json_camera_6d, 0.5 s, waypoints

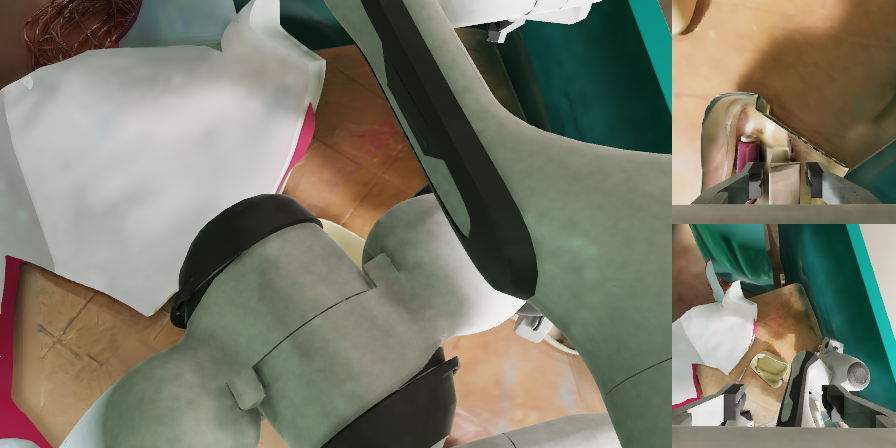R 97 -170 666, 0 37 93, 99 13 -5, 64. L 281 77 1064, -1 37 93, 44 -83 34, 35. Camera 1053, 0 -37 -93
{"right": {"position": [0.097, -0.170, 0.666], "rotation": [0.137, -0.920, 0.368, 0.991, 0.126, -0.052], "gripper": 0.064}, "left": {"position": [0.281, 0.077, 1.064], "rotation": [-0.900, -0.407, 0.156, 0.436, -0.833, 0.341], "gripper": 0.035}}

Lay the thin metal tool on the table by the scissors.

{"right": {"position": [0.097, -0.171, 0.666], "rotation": [0.137, -0.920, 0.368, 0.991, 0.127, -0.052], "gripper": 0.066}, "left": {"position": [0.261, 0.049, 0.985], "rotation": [-0.908, -0.330, 0.258, 0.408, -0.837, 0.364], "gripper": 0.036}}
